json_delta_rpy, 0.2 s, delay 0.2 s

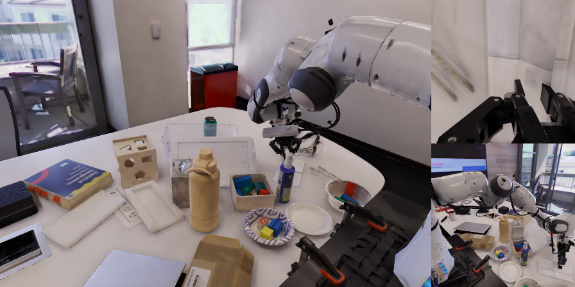R 565 -389 41, -28 -13 -95, 86 42 -31, 24. Camera 35 516 639, 65 -60 -47, -67 -75 2

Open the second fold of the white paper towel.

{"arm": {"position": {"x": -0.3, "y": 0.1, "z": 0.3}, "rotation": {"roll": 0.0, "pitch": 0.2, "yaw": -0.1}, "grip": 0.00}}
